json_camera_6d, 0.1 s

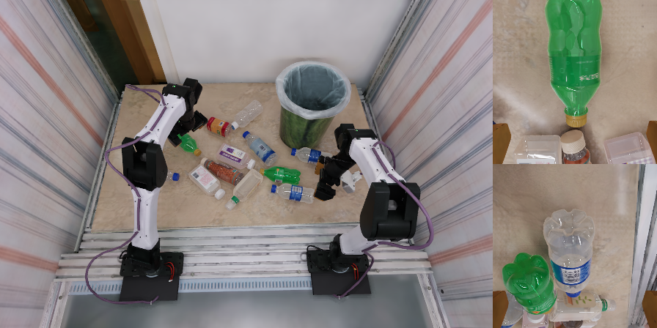R 241 66 938, -37 54 76, -22 74 -64, 93. L -217 -110 1034, -13 38 92, 70 -62 36, 93. Camera 969, 0 -49 -87
{"right": {"position": [0.241, 0.066, 0.938], "rotation": [0.903, 0.401, 0.152, -0.221, 0.740, -0.635], "gripper": 0.093}, "left": {"position": [-0.217, -0.110, 1.034], "rotation": [-0.705, -0.683, 0.189, 0.698, -0.622, 0.355], "gripper": 0.093}}

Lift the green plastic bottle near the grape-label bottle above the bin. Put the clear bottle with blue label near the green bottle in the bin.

{"right": {"position": [0.241, 0.060, 0.947], "rotation": [0.909, 0.382, 0.166, -0.232, 0.795, -0.560], "gripper": 0.093}, "left": {"position": [-0.219, -0.112, 1.051], "rotation": [-0.707, -0.685, 0.175, 0.697, -0.634, 0.336], "gripper": 0.093}}
